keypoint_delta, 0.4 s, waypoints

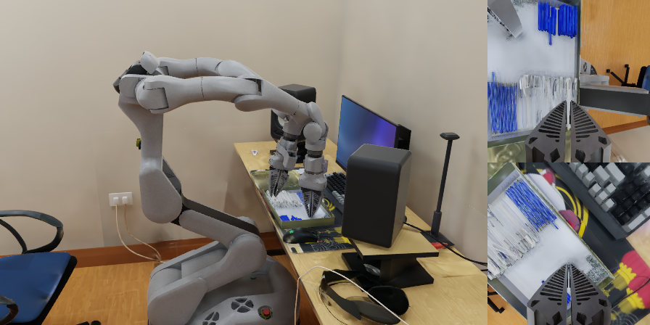R 261 803 1622, 0 100 0, 86 0 -52, 4. L 122 780 1761, -25 97 -4, -95 -25 -19, 8. Camera 823, 0 34 94, 100 0 0

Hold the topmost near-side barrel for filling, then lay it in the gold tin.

R494472503506500496499500501 L478461496553513507540501504
